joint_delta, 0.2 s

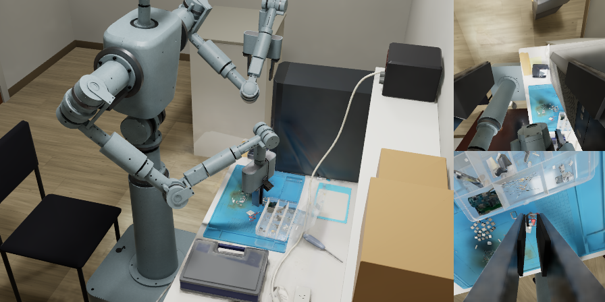R joints 145 -98 -130 -68 27 110 62, 426 -35 74, -1 0 -100, -32 -95 0, 11. L joints 27 103 48 120 -103 138 -1, 267 484 313, -3 -2 -100, 100 -3 -3, 88. Camera 836 -1473 1315, -28 77 -56, 94 34 0

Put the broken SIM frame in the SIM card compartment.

R540544494531546479360495 L500500500500500500500499
